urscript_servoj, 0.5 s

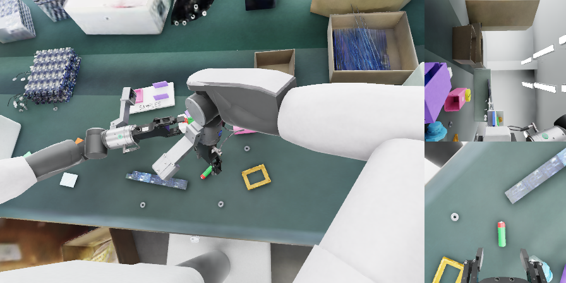R joints 92 33 -117 -99 24 12 59, 322 -55 81, -20 19 -96, 73 69 -2, 56. L joints -51 45 94 -76 -132 30 -44, 420 13 130, 20 -98 1, 0 1 100, 40. Camera 152 -204 737, 33 19 -92, 6 -98 -18
servoj([1.6068, 0.5801, -2.0450, -1.7260, 0.4103, 0.2032, 1.0280]) # right
rq_move(53) # right
servoj([-0.8899, 0.7882, 1.6427, -1.3275, -2.3010, 0.5243, -0.7730]) # left
rq_move(111) # left

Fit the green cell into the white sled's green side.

servoj([1.5984, 0.5266, -2.0774, -1.7236, 0.3628, 0.2091, 0.9962]) # right
rq_move(52) # right
rq_move(155) # left
